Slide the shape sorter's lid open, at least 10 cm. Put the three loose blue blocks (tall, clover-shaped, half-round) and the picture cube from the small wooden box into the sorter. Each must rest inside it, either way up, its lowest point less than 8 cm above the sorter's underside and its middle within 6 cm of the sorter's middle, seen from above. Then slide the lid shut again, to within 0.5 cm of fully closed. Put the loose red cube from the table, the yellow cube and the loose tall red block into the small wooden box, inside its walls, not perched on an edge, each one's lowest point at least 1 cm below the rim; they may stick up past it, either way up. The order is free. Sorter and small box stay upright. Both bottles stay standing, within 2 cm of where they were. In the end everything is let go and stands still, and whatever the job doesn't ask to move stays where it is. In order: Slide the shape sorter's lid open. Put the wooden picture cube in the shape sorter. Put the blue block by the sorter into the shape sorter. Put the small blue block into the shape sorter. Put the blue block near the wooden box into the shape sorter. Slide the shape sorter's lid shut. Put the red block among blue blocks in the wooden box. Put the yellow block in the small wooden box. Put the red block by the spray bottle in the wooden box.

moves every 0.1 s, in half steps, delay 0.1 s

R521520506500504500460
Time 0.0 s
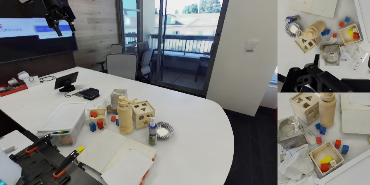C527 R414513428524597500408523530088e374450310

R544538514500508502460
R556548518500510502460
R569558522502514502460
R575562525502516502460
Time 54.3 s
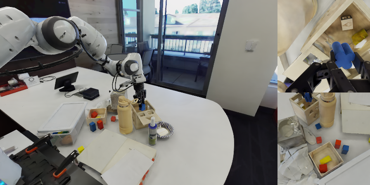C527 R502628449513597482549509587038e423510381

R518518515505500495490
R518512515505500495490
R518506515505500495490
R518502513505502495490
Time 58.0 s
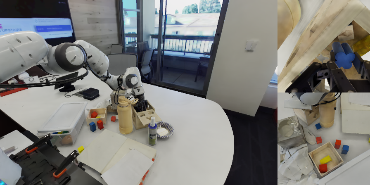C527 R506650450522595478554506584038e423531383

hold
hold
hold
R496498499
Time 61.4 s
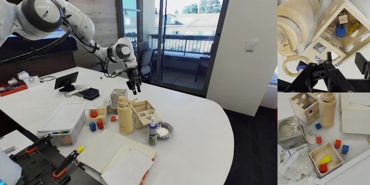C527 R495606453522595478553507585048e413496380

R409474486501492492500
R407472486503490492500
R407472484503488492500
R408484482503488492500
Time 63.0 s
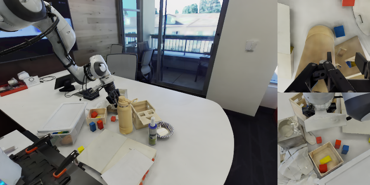C527 R461628449534593488526503596048e396489381

R516574515503492492500
R517564517503496492500
R519554522503498492500
R519550522505498493500
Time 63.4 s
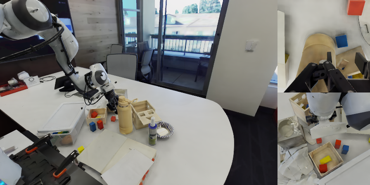C527 R461639448535593489523503597048e397496385

R519546520505498493500
R519542518503498494500
R519538518503498494500
R517534519503498494500
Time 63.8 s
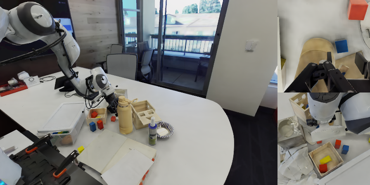C527 R461645448535593489522503598048e397500387

R517532517505500495500
R517532517505500495500
R516530515505500495500
R516524515505500495500
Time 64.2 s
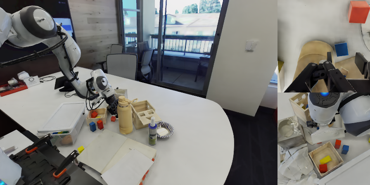C527 R461648448536593490521503598048e397502388

R516518515505500495500
R518514515505500495500
R516510515
R516510515
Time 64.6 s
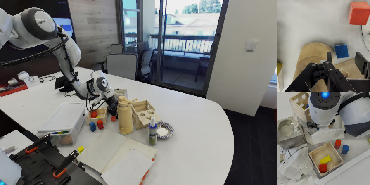C527 R461649449536593490522502598048e397504389

R516510515
R512510512
R509508508
R503506505
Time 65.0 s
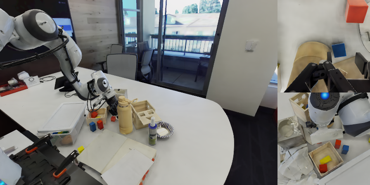C527 R463650450537592491522500598048e397505389

hold
hold
hold
R500496498
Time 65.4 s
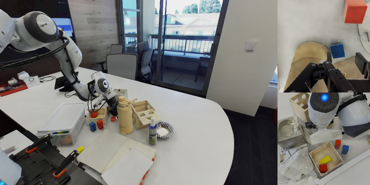C527 R463651451538592492521500598048e397506390

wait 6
R500512498
R502522498
R504530499500498502500
R504536501
R505534505
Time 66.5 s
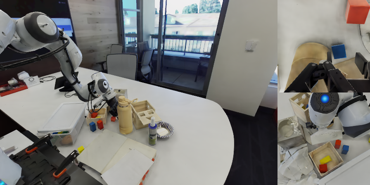C527 R463652450538592491521500598048e397507390

R507532505
R509530508
R509530508
R507530507
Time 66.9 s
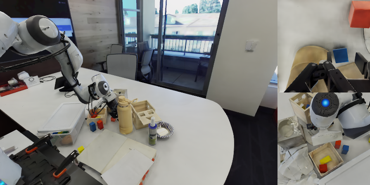C527 R464655449538592491521501598048e397510391

R505526507
R505522507
R503516509
R503512509
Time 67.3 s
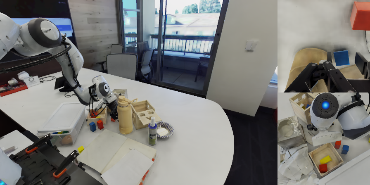C527 R464658449539592491520501598048e398511391

R503510509
R503510507
R501512506
R499510504
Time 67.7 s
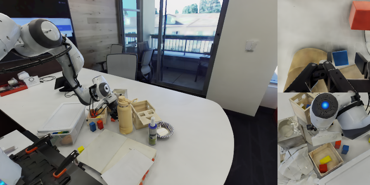C527 R464658450538592492520500598048e398512391

R499506504
hold
hold
hold
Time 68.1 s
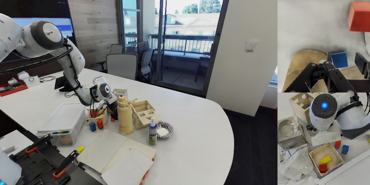C527 R465659450538592492521500598048e399513391

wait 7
R501506496
R501512494
R501516492
R503518494
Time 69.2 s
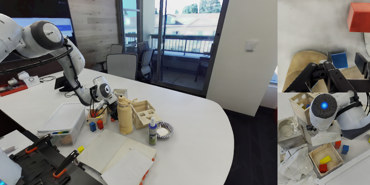C527 R465660450538592492521500598048e399513391

R509518495
R512516500
R514514502
R513510504
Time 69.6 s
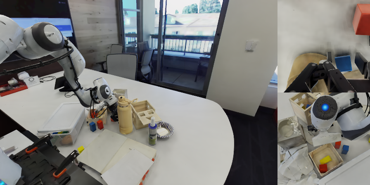C527 R465662448537592491521501598048e399515391

R509506506
R507504507
R507504507
R505504505
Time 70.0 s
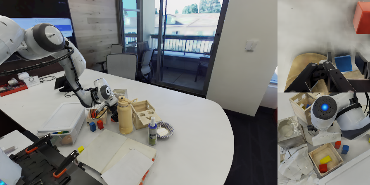C527 R466662449537592492521500598048e400515391

R504504503
hold
hold
hold
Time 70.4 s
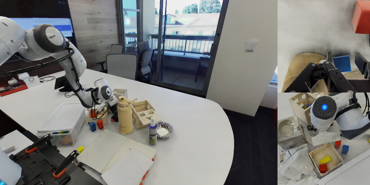C527 R466663449538592492521500598048e400516391

hold
hold
R500498498498500502460
R500498498498500502460
R500498498498500502460
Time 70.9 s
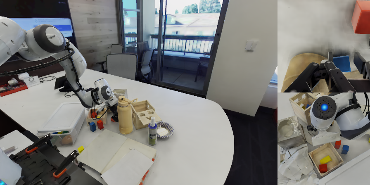C527 R466663449538592492520500598039e400516391

R498500498498502502466
R496500497498502500470
R496500497498502500470
R496500497498502500470
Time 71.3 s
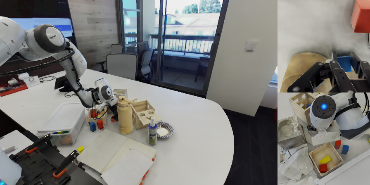C527 R466663450537592492520500598030e401516391

R496500497
hold
hold
hold
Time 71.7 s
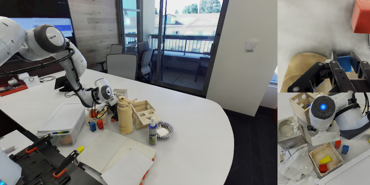C527 R466663449537592492521501598030e400516391

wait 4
R500458498
R500418498
R500378498
R499348496
R496336489
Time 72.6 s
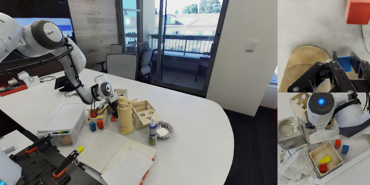C527 R467655451537592492522500598030e400511390

R493336483
R497348481497500504490
R503362482497504506490
R519386495499506508490
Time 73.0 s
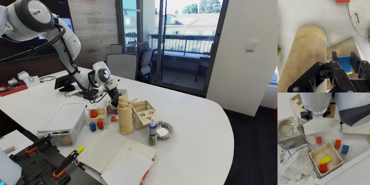C527 R467633452537592491524500597030e398496385

R533406508500510510490
R553436524502512513490
R570458541502514513490
R560478539502508511490
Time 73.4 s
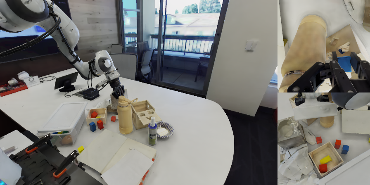C527 R471620453532594488531502595030e400489381

R572492541503510509490
R582504541502512511490
R569508535501508506490
R581508523503510507490
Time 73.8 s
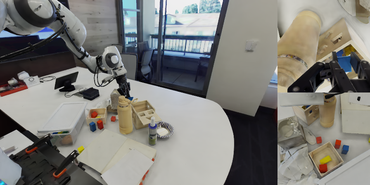C527 R479617457526596486539503592030e407492381

R590506510503512509490
R574504507503508507490
R580502494503508507490
R584504482505510507490
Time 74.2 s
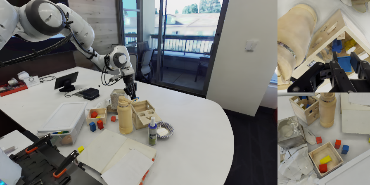C527 R489617457521597485545504589030e413498381

R572504482503508507490
R573514480503506505490
R566522483503506505490
R553526487504504503490
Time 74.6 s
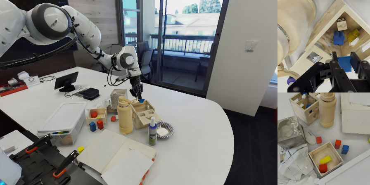C527 R499618452517597484551505586030e419501380

R539534497
R528536503
R521534510
R518530511
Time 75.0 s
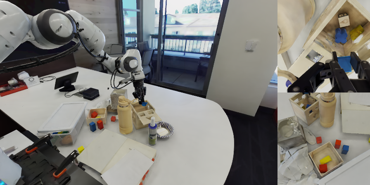C527 R502623450515598484553506584030e422505379

R520526512
R524522512
R524520512504498499490
R526520513506498499490
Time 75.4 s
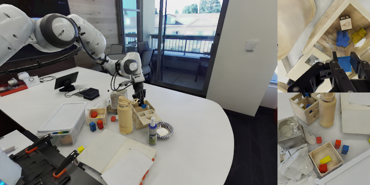C527 R501627450514598483553507585030e422508380

R525518510507498497490
R525512508505496497490
R525508510505496497490
R524502512505496497490
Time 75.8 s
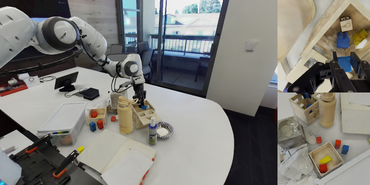C527 R502629449513598483553507584030e423510380

R524502512505496497490
R523500510505496497490
R523502510505496497490
R519502507505496497490
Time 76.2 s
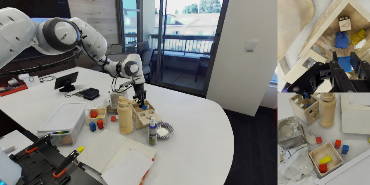C527 R503629450514598484553507585030e423511380

R513502506
R508502503
hold
hold
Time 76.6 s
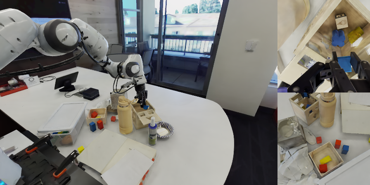C527 R505630451515598486552505585030e424512380

hold
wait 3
R504528503499500496490
R507554507499498494490
R509564508499498492490
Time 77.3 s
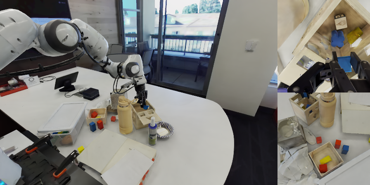C527 R505631451515598486552504586030e424513380

R509570506497500491490
R509564504495502491490
R512552502495504491490
R514542502495506491490
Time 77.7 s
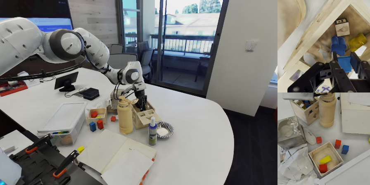C527 R504641451516598486550504586030e425519381

R514524502497506491490
R512518500497506491490
R511514498497506491490
R511516498495506491490
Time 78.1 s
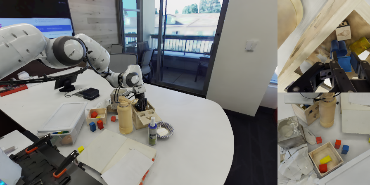C527 R505646452517597485550504586030e425524382

R509518495495506493490
R509518495495506493490
R507518495495506493490
R507512495495506493490
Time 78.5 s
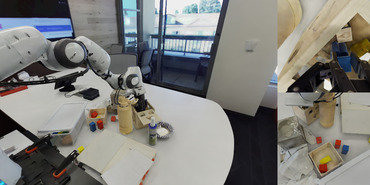C527 R505648451518597485551504586030e425527382

R507506495495506493490
R507502495497504493490
R507498495497504493490
R507498495497504493490
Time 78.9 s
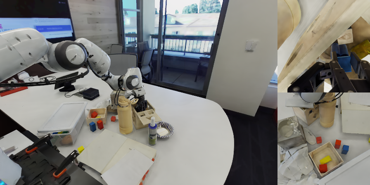C527 R505650451518597485551504586030e425528382

R507498495497504493490
R505498497497504495490
hold
hold
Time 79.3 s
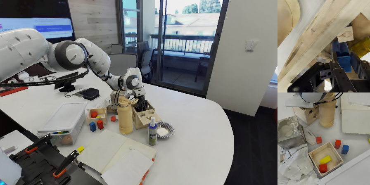C527 R506650451520597484552504585030e425528382

hold
hold
hold
hold
